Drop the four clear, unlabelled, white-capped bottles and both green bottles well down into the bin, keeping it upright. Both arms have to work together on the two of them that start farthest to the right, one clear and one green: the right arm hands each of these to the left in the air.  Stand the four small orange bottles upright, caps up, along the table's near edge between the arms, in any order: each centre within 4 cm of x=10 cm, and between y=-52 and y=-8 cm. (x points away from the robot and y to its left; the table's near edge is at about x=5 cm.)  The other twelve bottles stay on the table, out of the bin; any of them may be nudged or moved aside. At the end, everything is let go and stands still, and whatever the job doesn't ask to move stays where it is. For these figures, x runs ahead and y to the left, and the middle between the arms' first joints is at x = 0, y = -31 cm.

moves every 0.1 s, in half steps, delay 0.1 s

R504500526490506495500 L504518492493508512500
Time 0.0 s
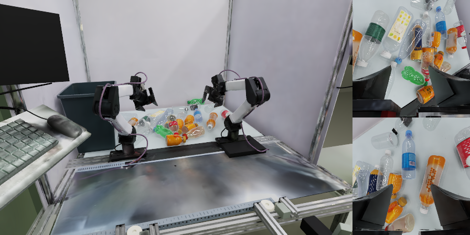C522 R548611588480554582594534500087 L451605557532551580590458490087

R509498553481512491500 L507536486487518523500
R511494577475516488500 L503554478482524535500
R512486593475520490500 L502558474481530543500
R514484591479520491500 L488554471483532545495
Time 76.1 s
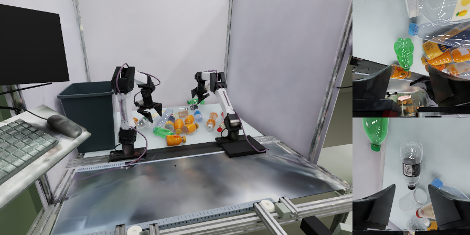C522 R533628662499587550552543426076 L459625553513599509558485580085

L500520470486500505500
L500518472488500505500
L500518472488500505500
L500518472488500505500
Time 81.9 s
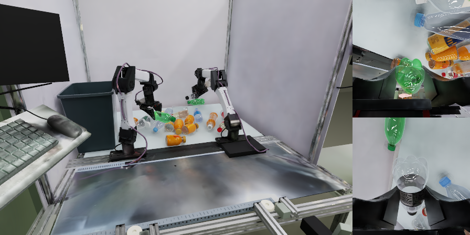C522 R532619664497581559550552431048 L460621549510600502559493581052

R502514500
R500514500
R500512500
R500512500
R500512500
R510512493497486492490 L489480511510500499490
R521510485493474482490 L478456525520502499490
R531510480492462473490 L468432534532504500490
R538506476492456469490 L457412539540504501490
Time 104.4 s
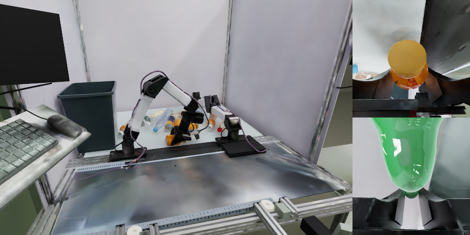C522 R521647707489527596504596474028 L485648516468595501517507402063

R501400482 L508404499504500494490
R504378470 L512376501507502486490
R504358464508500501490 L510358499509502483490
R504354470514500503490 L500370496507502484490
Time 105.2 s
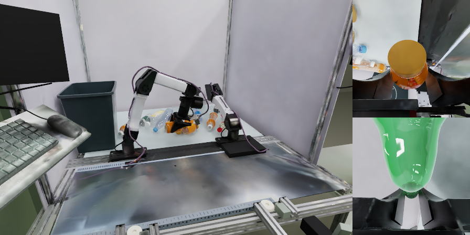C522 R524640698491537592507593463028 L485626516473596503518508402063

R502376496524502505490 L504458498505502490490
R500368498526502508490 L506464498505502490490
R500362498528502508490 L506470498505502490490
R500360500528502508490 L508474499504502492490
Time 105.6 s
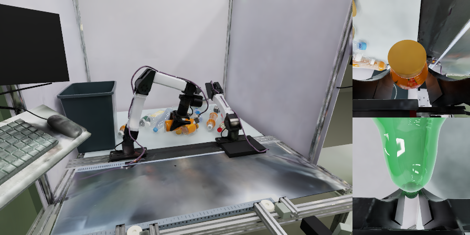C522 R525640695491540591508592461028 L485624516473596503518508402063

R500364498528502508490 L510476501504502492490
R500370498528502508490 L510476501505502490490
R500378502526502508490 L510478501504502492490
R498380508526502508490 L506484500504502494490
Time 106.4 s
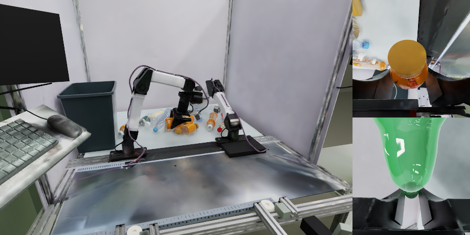C522 R525637693491538592508592462028 L486620516477597505518509402063

R497390510524502507490 L498504502
R496412508520500505490 L498504502
R498448504512500503490 L500504500
R498492500 L500504500
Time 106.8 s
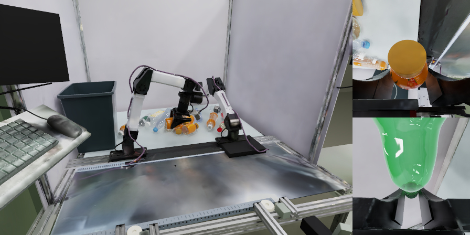C522 R525621695490527596505596473028 L486620516477597505518510402063

R498526498 L500504500
R498536498492500498490 L500504500
R498536498492500498490 L500504500
R498536498492500498490 L500504500
R498534498492500498490 L500504500
R496534498492498498490 L500504500
R498532498494500498490 L500504500
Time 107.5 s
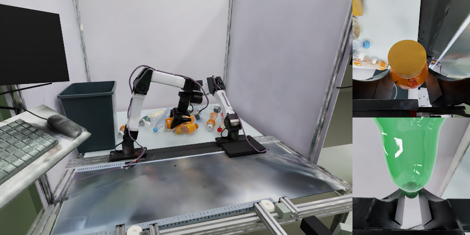C522 R525618695491525596504597475028 L486620516477597506518510402063

R498530498 L500504500
R496526498 L500504500
R496520498 L500504500
R496510498 L500504500
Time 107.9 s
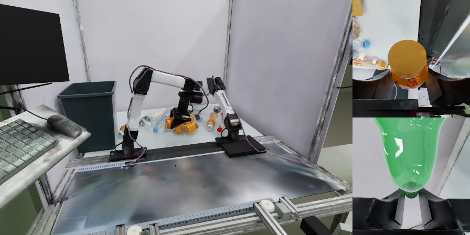C522 R525621695491527596505596473028 L486620516477597506518510402063

L500504500
R500496500 L500504500
R502494500 L500504500
R502494502
R502494502
R502494502
R502494502
R502494502
R502494502
R502494502
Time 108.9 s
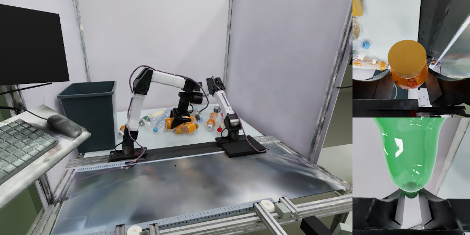C522 R525623694491528596505596472028 L486620516477597505518510402063

R502494502
R502494502
R502494502 L501508508493498486490
R502494502 L503516514488498471490
R502494502 L507518520485500457490
R502494502 L516506527486502443490
R502494500 L528494530490506431490
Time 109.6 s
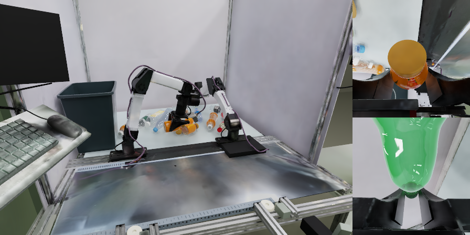C522 R525623694491528596505596472028 L483626518481598500522504402063

R500494500 L536494528492510429490
R502494500 L536496528494512430490
R502494500 L538496528496514430490
R502494500 L540492531501516428490
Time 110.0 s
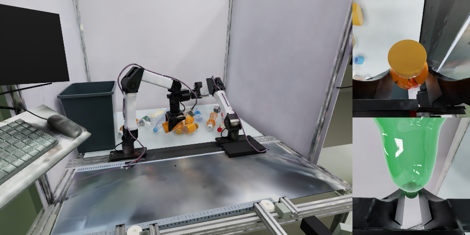C522 R525623694491528596505596472028 L482628521507600494523493403063

R500494500 L542488531505518426490
R500496500 L542484531507518424490
R500496500 L540482529509518424490
R500494500 L538480526511520425490
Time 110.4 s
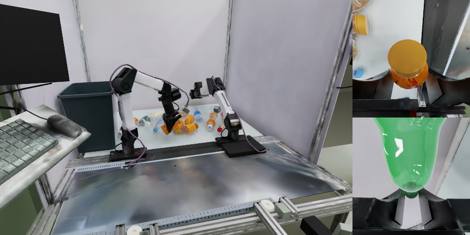C522 R525623694491528596505596472028 L482631524532595492519486403063

R500496500 L537476522515520423490
R500496500 L537474518517522423490
R500496500 L535470516519522423490
R500496500 L535466512523522423490
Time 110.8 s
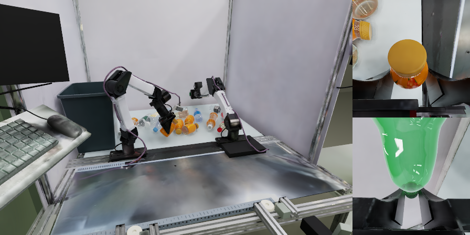C522 R525623694491528596505596473028 L481634525555583492514482403063

L531464510523522421490
L530458504525522421490
L530452504527522422490
L530448502531524424490
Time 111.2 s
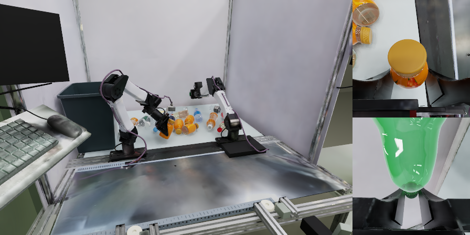C522 R525623695491527596505596473028 L480636524575566493507482402063

L526444498533526424490
L524466500532524432490
L522488501532522440490
R483488483503486490490 L524508505529520456490
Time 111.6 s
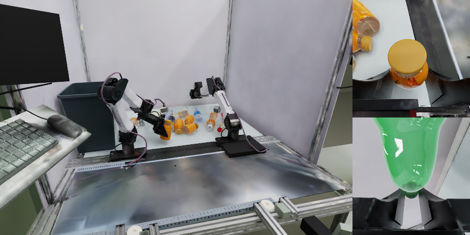C522 R525623695491527596505596473028 L480637523589545494500486401063

R466478468505474480490 L523518511526516466490
R451468449508462470490 L523510519528514474490
R440442440512456467490 L521504521528512476490
R430418435520450467490 L513500519523506483490
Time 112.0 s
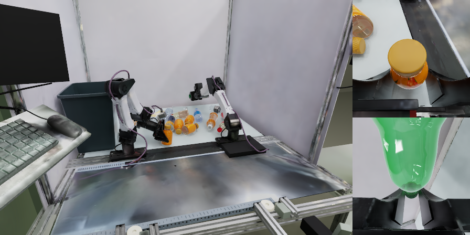C522 R523627690485531594517594471028 L482643521593534490493490401063

R422408431526448468490 L505498514519504489490
R421418425526446468490 L501498512514500495490
R423436421526448466490 L499498512510500499490
R427448419524448465490 L499498512510498499490
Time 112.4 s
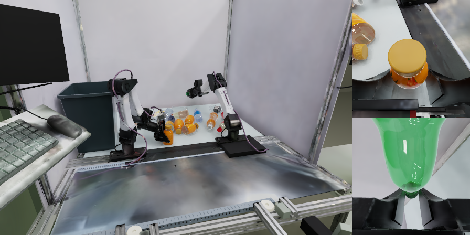C522 R515618682470527592536592485028 L483644522595530489490495401063

R429452417526448466490 L499498510508498499490
R431450414528448468490 L499498510508498499490
R431446412530448470490 L499498508
R432444410534448472490 L500498506504500500524
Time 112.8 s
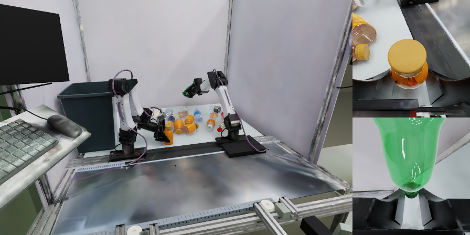C522 R508615671454526585552585502028 L483644523595530490491498400063

R434444408536448472490 L500498502502500500524
R436450406536448472490 L500498500500502500522
R438454404536448474490 L500496498
R438454402538448474490 L502496496
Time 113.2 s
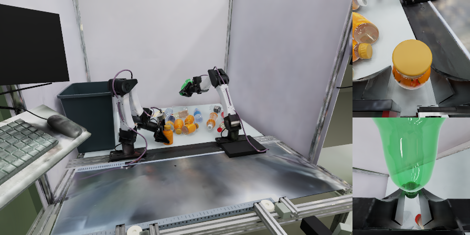C522 R500610659440522577560576525028 L482644524595531492492500400086

R440458400540448476490 L504494498
R442460398539448478490 L492482501
R444460398541448481490 L480472505
R448462399541450481490 L472458504
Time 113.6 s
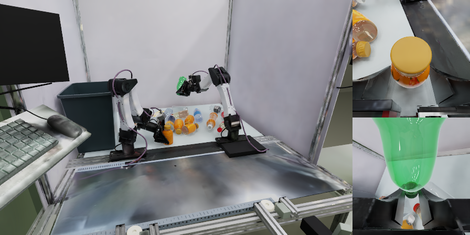C522 R493606647426519565560563550028 L481645524594532492492498400086

R448462397543450483490 L470446500502506496500
R450464395543450485490 L473440488500508496500
R451466393543448485490 L473436484496508496500
R455470393543450487490 L473426480494508496500
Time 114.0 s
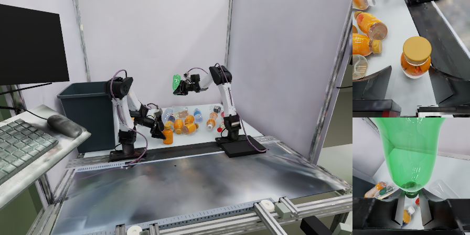C522 R487603634416516551552546572028 L476638528594533495494502400086

R457474391543450489490 L475414478492508496500
R459478389543450491490 L479404481492510498500
R459478389545450491490 L483398479492510499500
R461478389545450493490 L487398487492508505500
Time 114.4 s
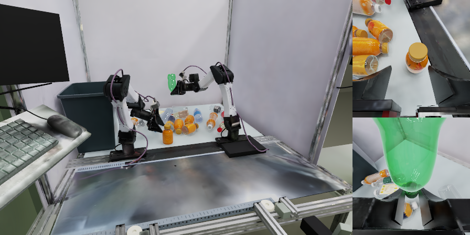C522 R482600620407514535537528588028 L472627530594535494492502400086

R463478387544450495490 L488402495491506511500
R467480386544450497490 L485412509495500518500
R469484386544450499490 L481422523497496524500
R473486384544450501490 L474436532498488524500
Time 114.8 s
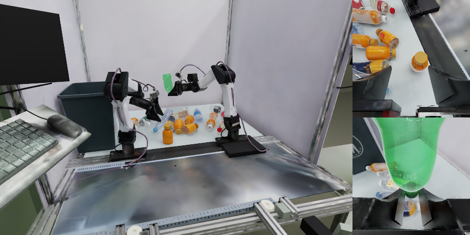C522 R477598606402511517518507598028 L471611534592539493490505401086

R475488384542450503490 L467442540498480524500
R479488382542452505490 L463450546497472520500
R481486383542452505490 L461450552499466518500
R490490411530462504490 L460446556501462512500
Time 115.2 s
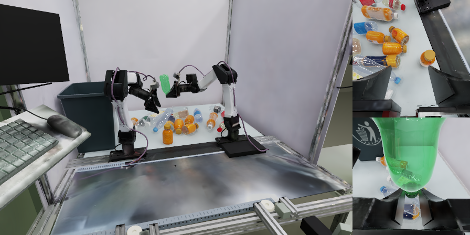C522 R473596591400509498497486599028 L467601542588547502497510401086

R494494443518474503490 L460442560503460508500
R500502470506486500490 L462436566510458503500
R501512480498490498490 L466428570514458499500
R501512480496492496490 L473422574517462491500
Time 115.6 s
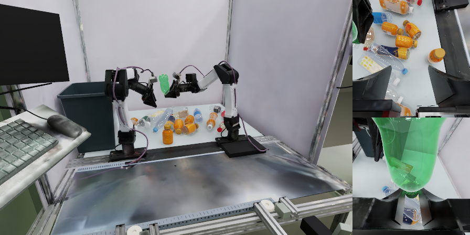C522 R472593585401507489487474596028 L461595550584551518514511402086

R501510480494492498490 L479416577519464485500
R501512484494494496490 L489416575521470479500
R501510486494496496490 L498422568519478477500
R499504490 L504424558520484475500
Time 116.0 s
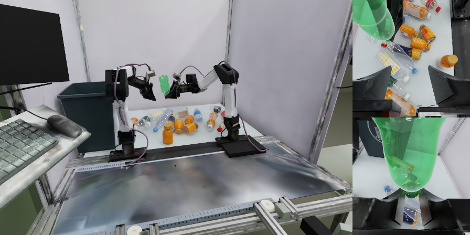C522 R473594583401507486485474595028 L458587560582545534530516406086

R498504494 L507436543515490479500
L512440535515496479500
L514444529513500479500
L516448525513504479500
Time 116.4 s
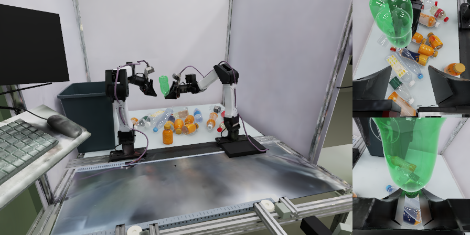C522 R472595582401508485484476596028 L458582566583538541537519409086

L515454523511504481500
R500496502 L515458521509504483500
R500496502 L513462519509504485500
R500496502 L513462519509504485500
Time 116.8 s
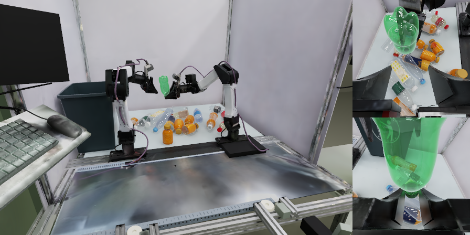C522 R472595582401508485484476596028 L459578569585531542538519409086

R500496502 L513464517509504485500
L511468513507504486500
L509476509505502490500
L508482504502502492500
